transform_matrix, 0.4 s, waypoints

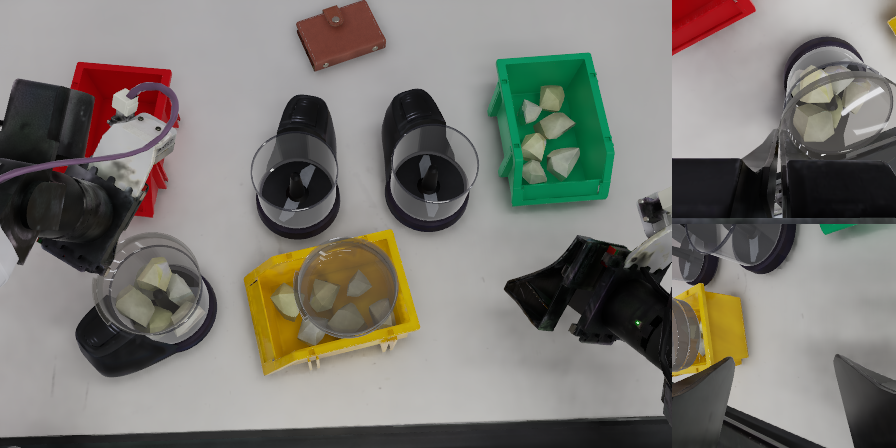R 218 -212 105, 70 44 -56, 6 -82 -56, 85. L 253 251 138, 28 -14 -95, -51 -86 -3, 2. Camera -1 13 868, 36 0 -93, -1 -100 0
right matrix: 0.711 0.059 0.701 0.218 -0.362 -0.823 0.437 -0.212 0.603 -0.564 -0.564 0.105; gripper: 0.085
left matrix: 0.813 -0.510 0.280 0.253 -0.492 -0.860 -0.137 0.251 0.311 -0.026 -0.950 0.138; gripper: 0.002

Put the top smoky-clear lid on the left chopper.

right matrix: 0.711 0.060 0.701 0.218 -0.362 -0.823 0.437 -0.212 0.604 -0.564 -0.563 0.105
left matrix: 0.819 -0.511 0.263 0.253 -0.492 -0.860 -0.138 0.249 0.296 -0.016 -0.955 0.132; gripper: 0.000
